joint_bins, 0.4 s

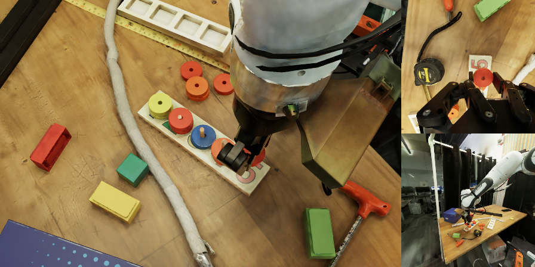R joints 14 13 -3 -122 -1 135 98, 559 111 79, 0 0 -100, 100 8 0, 36. Camera 763 201 546, -34 -30 -89, -66 75 0

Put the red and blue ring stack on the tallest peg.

128 129 128 128 128 128 128 78
